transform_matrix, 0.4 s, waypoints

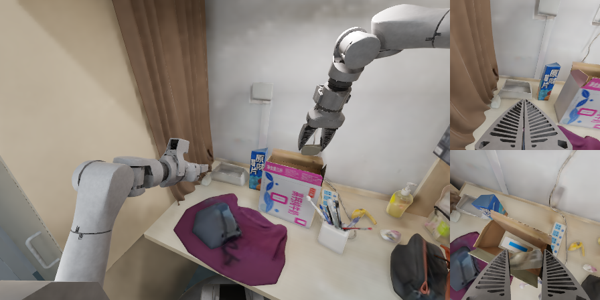R 361 -292 348, 33 -3 -94, -9 -100 0, 67. L 358 101 261, 79 -41 -45, -40 -91 12, 0. Base. Camera -241 24 647, 89 0 -46, 0 -100 0
right matrix: 0.940 -0.094 0.327 0.361 -0.089 -0.996 -0.031 -0.292 0.329 0.000 -0.944 0.348; gripper: 0.067
left matrix: 0.464 -0.397 0.792 0.358 -0.082 -0.909 -0.408 0.101 0.882 0.124 -0.454 0.261; gripper: 0.000
base: 0.000 0.000 0.000

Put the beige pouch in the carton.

right matrix: 0.958 -0.099 0.269 0.375 -0.097 -0.995 -0.021 -0.279 0.269 -0.006 -0.963 0.201; gripper: 0.056
left matrix: 0.463 -0.398 0.792 0.358 -0.083 -0.909 -0.408 0.101 0.882 0.124 -0.454 0.261
